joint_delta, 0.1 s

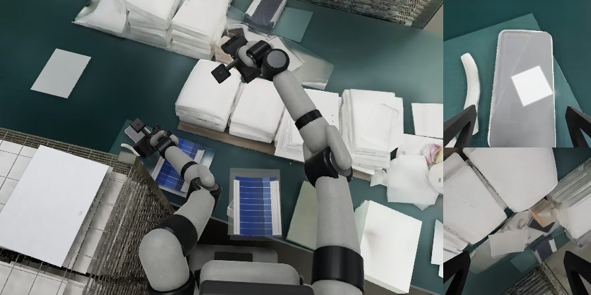R joints -72 2 -39 -51 -38 -11 -74, 655 34 391, 38 17 -91, 67 63 39, 89. L joints -33 -29 81 -61 -42 20 7, 528 388 48, 43 53 -73, 77 -63 -1, 85. Camera 25 52 1212, 38 2 -92, 5 -100 0

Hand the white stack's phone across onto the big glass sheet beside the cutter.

R500500500500500500500501 L487495517499488509493501
